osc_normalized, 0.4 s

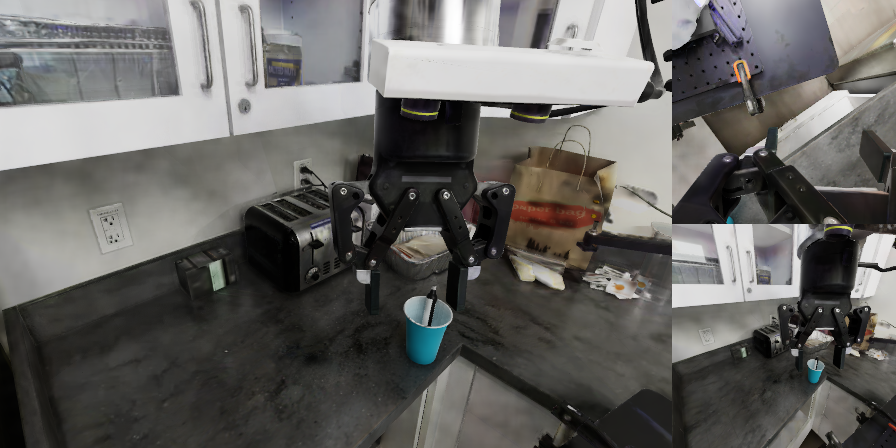R 249 165 405, -23 11 -97, 35 94 2, 66. Camera 72 333 591, 79 -42 -44, -46 -89 2

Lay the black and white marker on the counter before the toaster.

[0.208, -0.232, -0.078, -0.065, -0.086, -0.116, -0.32]
